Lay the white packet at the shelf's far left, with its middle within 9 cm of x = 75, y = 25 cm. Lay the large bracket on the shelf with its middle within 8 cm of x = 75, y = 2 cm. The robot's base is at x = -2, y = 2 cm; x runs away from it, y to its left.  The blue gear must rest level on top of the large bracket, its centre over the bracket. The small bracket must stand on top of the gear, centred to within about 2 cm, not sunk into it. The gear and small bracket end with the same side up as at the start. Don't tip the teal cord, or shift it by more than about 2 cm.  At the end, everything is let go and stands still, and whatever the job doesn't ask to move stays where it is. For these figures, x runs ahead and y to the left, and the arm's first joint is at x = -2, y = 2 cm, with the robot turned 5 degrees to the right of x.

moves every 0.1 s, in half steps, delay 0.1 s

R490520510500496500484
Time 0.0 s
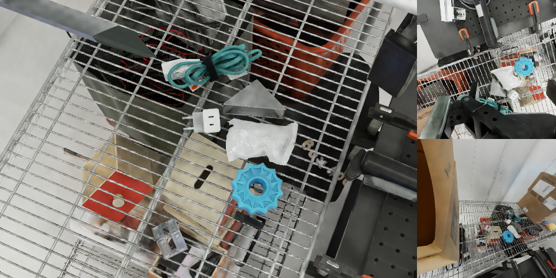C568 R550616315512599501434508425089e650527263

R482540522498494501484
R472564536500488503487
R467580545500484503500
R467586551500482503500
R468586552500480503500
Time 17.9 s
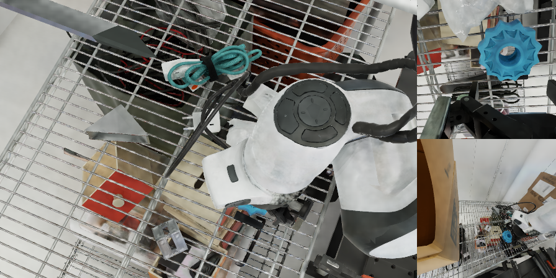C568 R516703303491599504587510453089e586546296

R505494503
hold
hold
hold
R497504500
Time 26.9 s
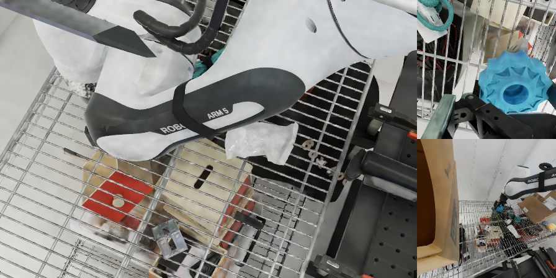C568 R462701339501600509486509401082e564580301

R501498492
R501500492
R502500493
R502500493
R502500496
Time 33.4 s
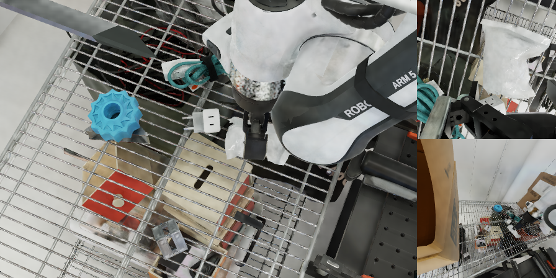C568 R518700333503600500494500400089e588548303

R508484491499500506500
R508484491
R508486494
R506490495
R505494496
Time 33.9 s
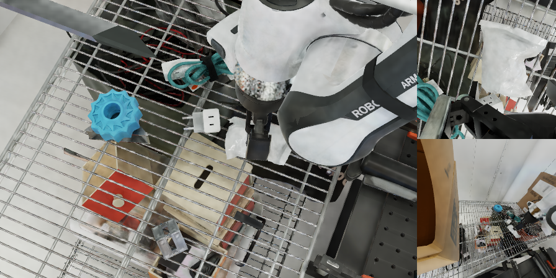C568 R518698333501600500494500400089e589547302

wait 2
R497504503
R497504503
R497504503
R497504503
R496504501
R496504501
R496504501
R496504501
R491520502500504500500
R487536503500508500500
R486556501500510500500
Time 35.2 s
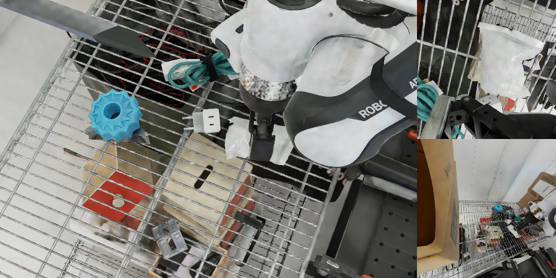C568 R519698332500600499494499400089e590546302

R488568502502510499500
R491558502502508499500
R493554504503506500500
R491546505504506499500
R494540505504506499500
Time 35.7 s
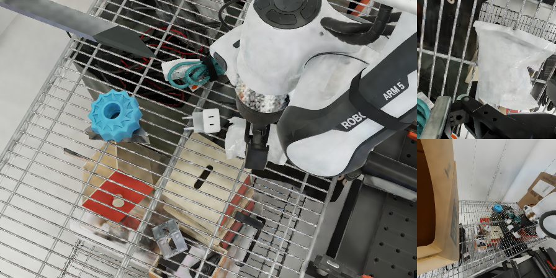C568 R518707332499600498491498400089e585552305

R494534505504504499500
R494530505
R498526507
R499524508
R499524508
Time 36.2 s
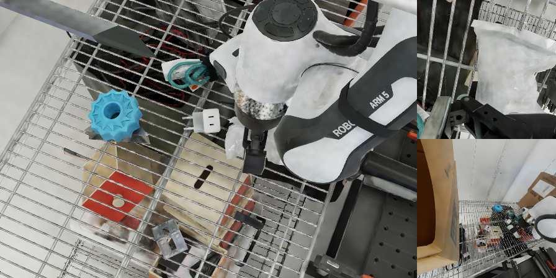C568 R518713332499600498491498400089e582556307

R499524508
R498520507
R498514507
R498508504
R498504504
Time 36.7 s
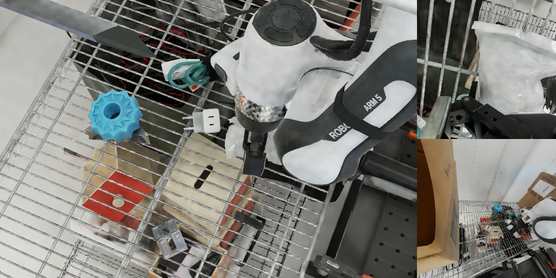C568 R518716332499600498490498401089e581558308

R498504504
R498504504
hold
R500502503502502499460
R501502502500502500460
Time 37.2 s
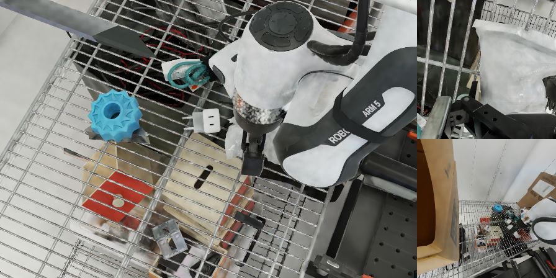C568 R518716333500600500490500401087e580558307

R501500502500502500460
R506500495499500498460
R506500495499500498460
R506500495499500498460
R506500495
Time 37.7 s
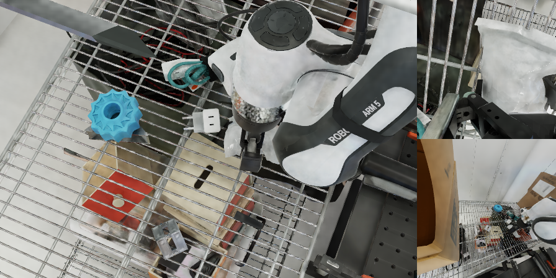C568 R517716333499600501489500401077e580558307

R506500495
R506500495
R506500495
R506500495
R506500495
R506500495
R506500495
R506500495
R506500495
R506500495
R506500495
R505500496
R503500497
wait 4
R506476498
R509452495
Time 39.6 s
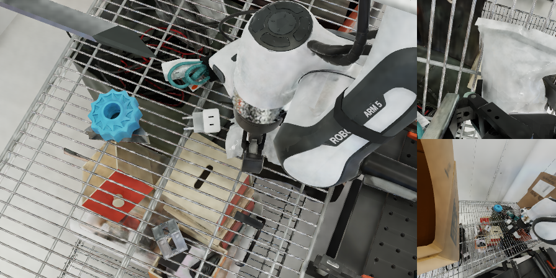C568 R518716333500600500489500401077e580557306

R506408498
R497366503
R467346494
R441342481
R421382467502502506490
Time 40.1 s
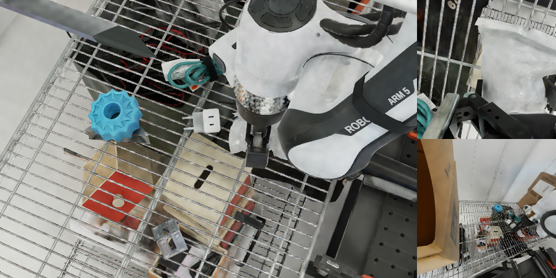C568 R518702330502600499490500401077e586550303

R409424458
R399460456
R416482470
R410492475
R403496476
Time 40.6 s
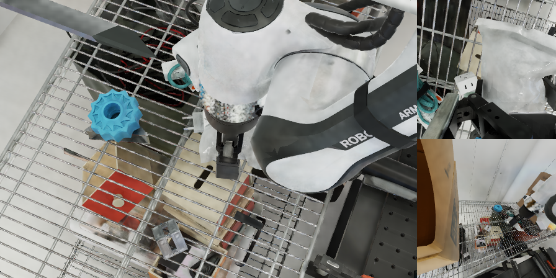C568 R507690321502600500490500400077e588545296

R390498473
R403498479
R399498477
R396498477
R386496472
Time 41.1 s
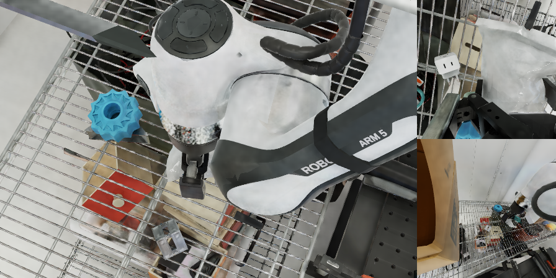C568 R495690314502600499490500401077e583549294

R403496479
R399496477
R396498477
R386498472
R401498480
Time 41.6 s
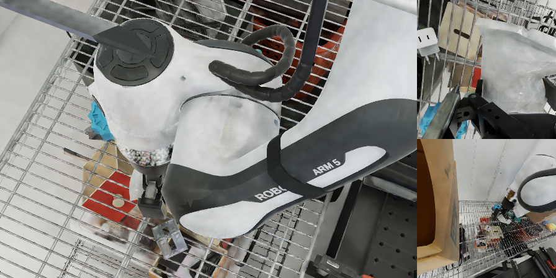C568 R482690307502600499489499401077e576554292

R399498477
R394498475
R385498470
R401498477
R397500476
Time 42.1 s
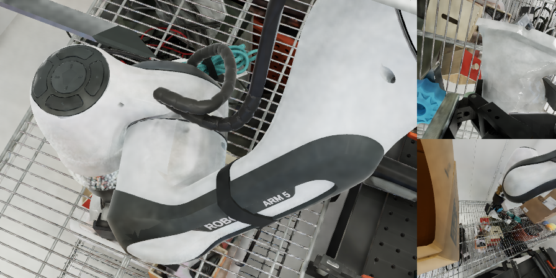C568 R469690299502600499489499401077e570562289

R396502474
R385500470
R400500476
R401520477
R405540479
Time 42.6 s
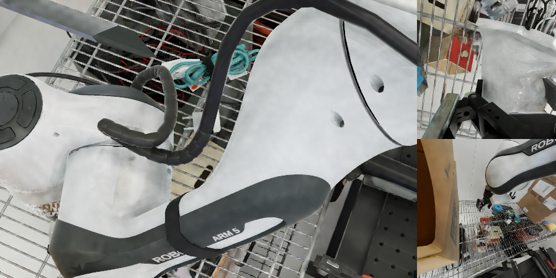C568 R457690292502600499489499401076e564572286

R403556479
R416570486502500506490
R432574496502500506490
R447568505504500507490
R455556511504500507490
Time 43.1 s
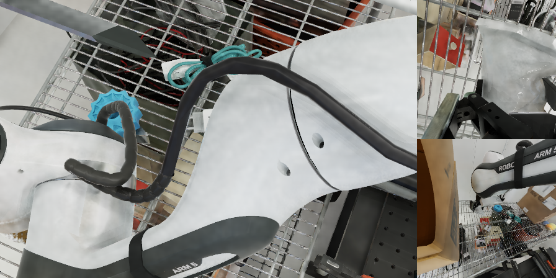C568 R448701287503600498489498401076e558587284

R460534512504500507490
R462522510504500507490
R464516509504500507490
R468514508505500506490
R469516507505500506490
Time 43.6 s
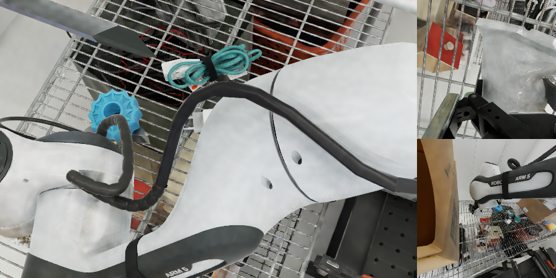C568 R447709287503600498489498401076e556595284

R472514507505498506490
R474514509505498506490
R474514509505500506490
R474510509505500506490
R474504509505500506490
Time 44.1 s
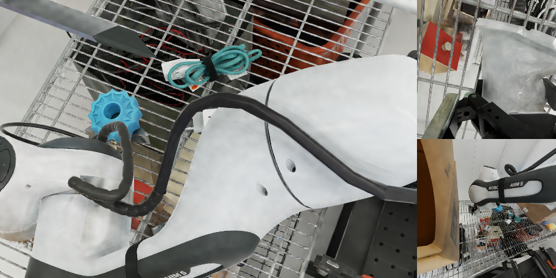C568 R446713287503600498489498401076e556599284

R474498509505498506490
R475494510505498506490
R475494510505498506490
R476494509505498506514
R481496508505500506513
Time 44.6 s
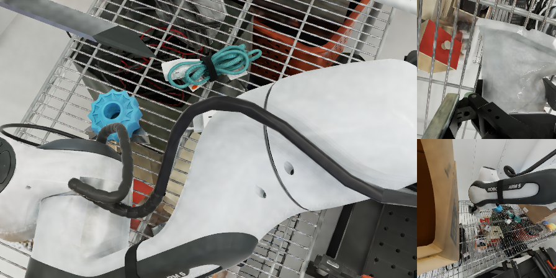C568 R445713287502600498489498401076e555600283

R487500506504500505513
R491502505503500503506
R494504502
R497504503
hold
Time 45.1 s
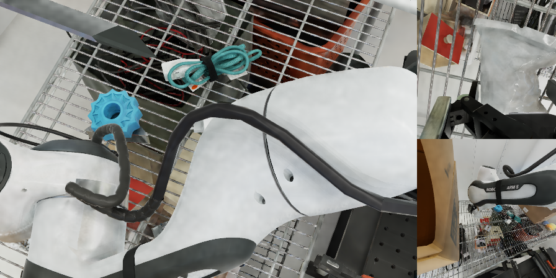C568 R443713288501600500489500401089e555601283

hold
hold
hold
hold
hold
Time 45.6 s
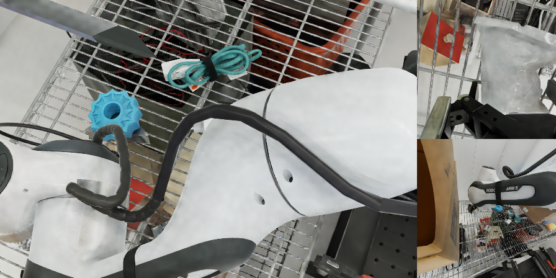C568 R443713288500600500489500401089e555601283

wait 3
R502476499
R502452499
R506410498
R512376498
R546382499497508497500
R581402501495518497500
R605444502491532495500
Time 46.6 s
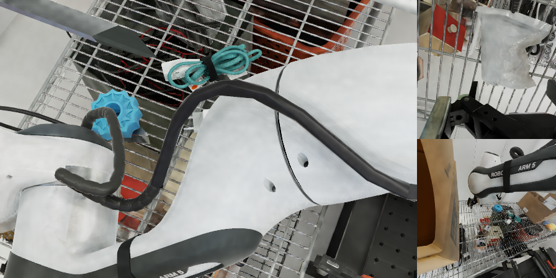C568 R440699289496600501487501401089e557592283

R614474500486542499500
R614492497486550501475
R608498497484552503475
R601496494487554503477
R594490495485554504488
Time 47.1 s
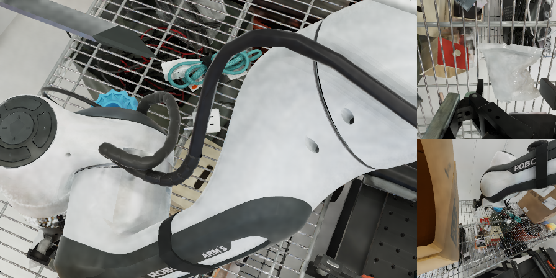C568 R453697290494600496461494408070e562574285

R590488496485554504500
R586488497487554506500
R586488497487554506500
R584490498487554506500
R586492497487554506500
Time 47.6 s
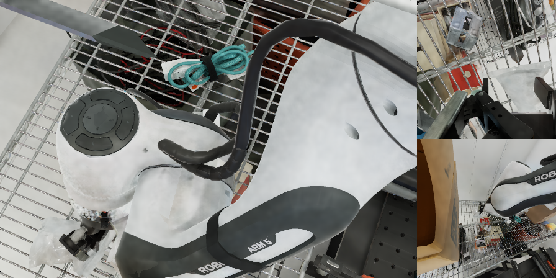C568 R465698290487599492433486427063e567565285

R581492498488550505500
R568492498490540503500
R561490499491530502500
R551488499493522501500
R546488499496516501500
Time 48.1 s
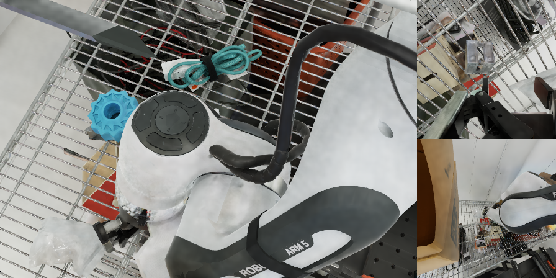C568 R475700290482598491417480448063e571559285

R539488497496514501500
R536490496496512501500
R533490496496512501500
R530490496496510501500
R527490496496508501500
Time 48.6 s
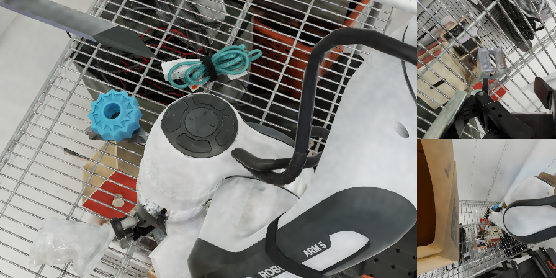C568 R480701291480598492414479454063e572557284

R522488495494506499500
R516486495494504499500
R512484493
R509484492
R509486492
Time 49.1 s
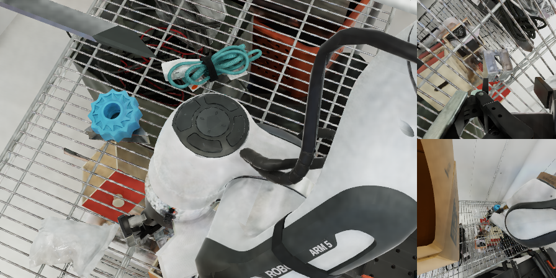C568 R482702291480598492413479457063e573556285

R509486492
R509488492
R507490496
R506494498
hold
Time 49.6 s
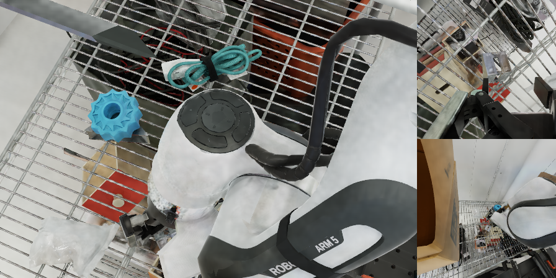C568 R483700290479597490412477459063e574555285

hold
hold
hold
hold
hold
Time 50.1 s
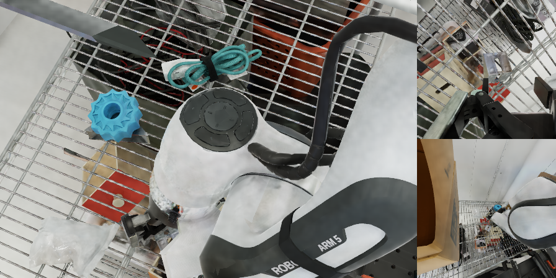C568 R483699290480597490412477458063e575554285

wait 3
R496502501
R496514501
R498528501500498500500
R498540501
R496548501
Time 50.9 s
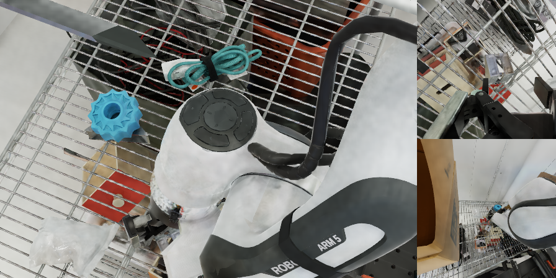C568 R484700290481598490412478457063e574555285

R491546502
R487542500
R483530501
R484526500502500506500
R486526501502500506500
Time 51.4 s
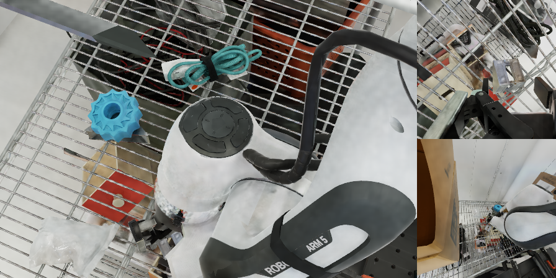C568 R486706290483598489412480457063e572558286

R488528502502500506500
R488530502502500506500
R487526503502500506500
R486520501502502506500
R486514501502502506500
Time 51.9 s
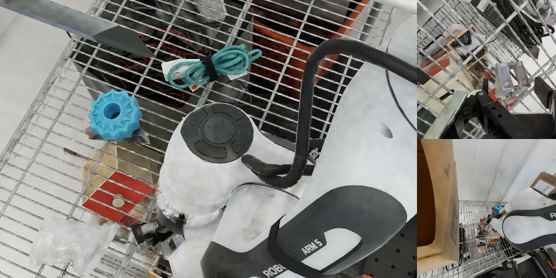C568 R486709290483598489412480456063e571560287

R486510501502502506500
R486508501502502506500
R486510501502502506500
R490510500
R492508499500500503460
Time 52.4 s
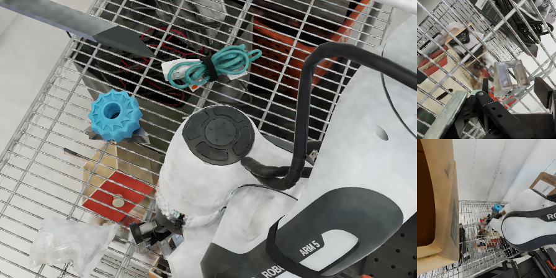C568 R485710290481598490413479456063e570561287

R496506498498500501460
R497500500500500500460
R498498501500500500460
R501498502500500500460
R504500502500500500460
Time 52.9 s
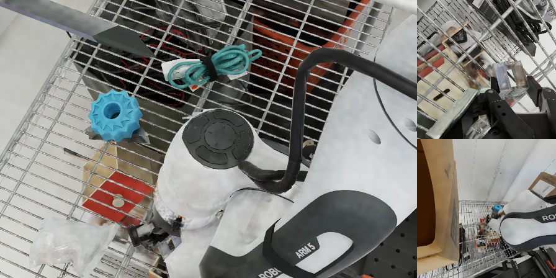C568 R484711290480597490413477456044e569562287

R504500502500500500460
R504500502
R503500500
R504500499
R504500499
R504500499
R504500499
R504500499
R504500499
R504500499
R504500499
R504500499
R504500499
R504500499
R504500499
R504500499
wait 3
R500478500
R500456500
R498418501
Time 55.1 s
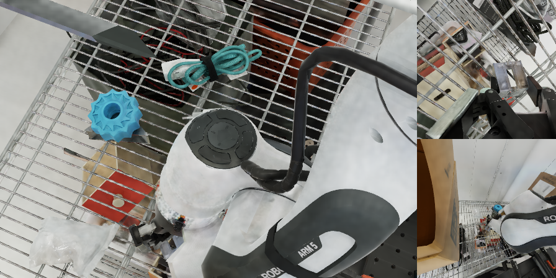C568 R484710290480597490413477456044e570561287

R497382503
R490354516
R486340530
R481364552
R476392569
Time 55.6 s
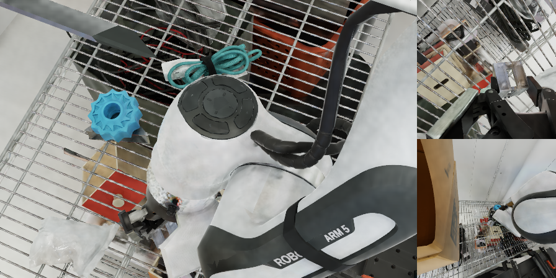C568 R482693292479597490414477456044e577551286

R472424577
R462454586
R450472590
R444482590
R437490593
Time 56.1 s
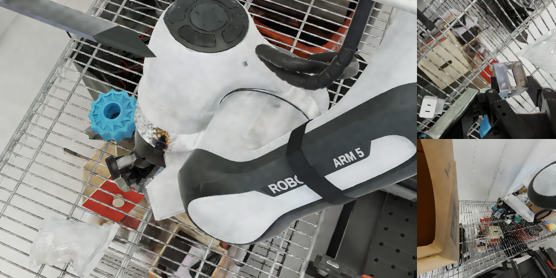C568 R480681306479597490413477457044e583547289

R432496594
R431498593
R428500595
R429500597
R431500593
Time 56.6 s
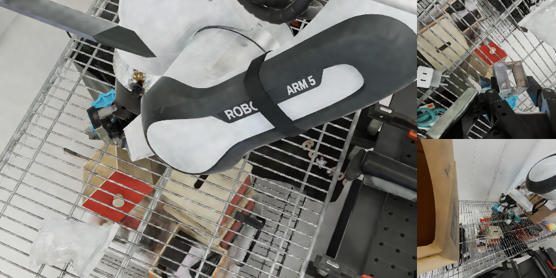C568 R473680321479597490413477457044e579552295

R443498570
R449508557
R453514546
R457518543
R460516540
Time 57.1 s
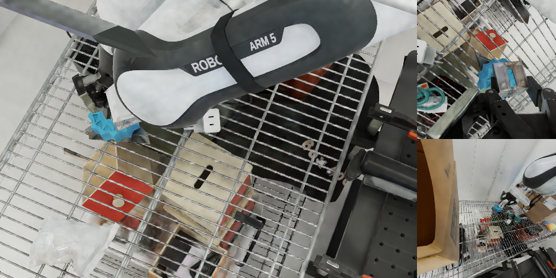C568 R467682332479597489413477457044e575559300

R467510532
R472510526
R474510519
R479512515
R480510514
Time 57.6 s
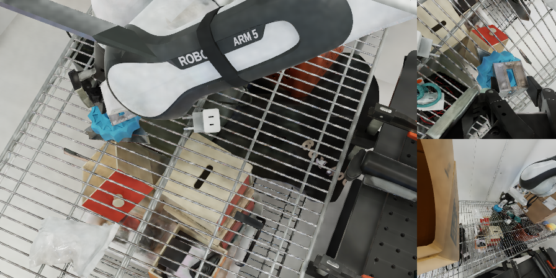C568 R464685335479597489413477457044e573563302

R480512514
R480512514
R480506514
R480502514
R479496515
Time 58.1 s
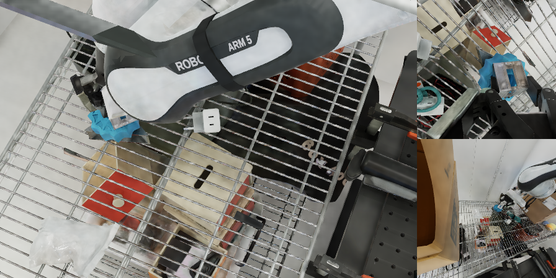C568 R465689335480597489413477457044e572565302

R479494515
R479494515
R483496511
R489498506
R496500501
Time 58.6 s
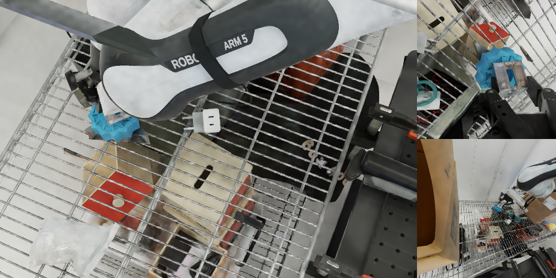C568 R462688337479597490413477456044e571567303

hold
hold
hold
hold
hold
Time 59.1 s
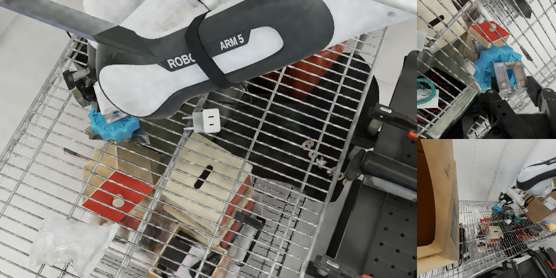C568 R462688337480597490413477456044e571567303

hold
hold
hold
hold
R500502500
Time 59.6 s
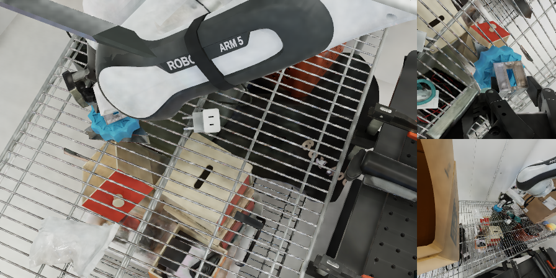C568 R462688337480597490413477456044e571567302

R500508500
R498510501
R498514501
R496514501
R496510501
R494508502
R494504502
